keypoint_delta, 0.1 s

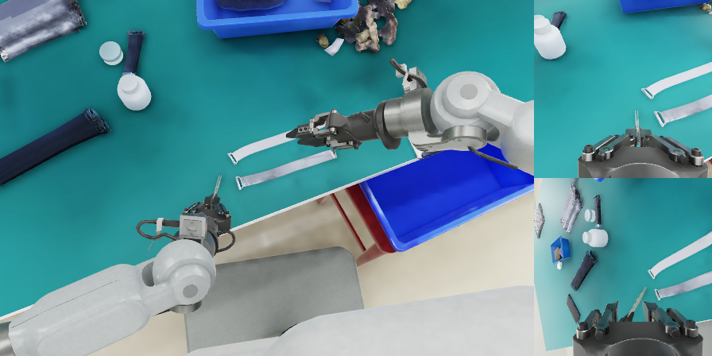R 55 833 306, -76 64 9, 64 77 -8, 36. L -109 975 231, 5 77 63, 100 0 -7, 6. Camera 1040, 0 96 27, 100 0 0

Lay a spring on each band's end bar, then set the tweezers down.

R500500500503504499497497500 L500502501495499500504499499
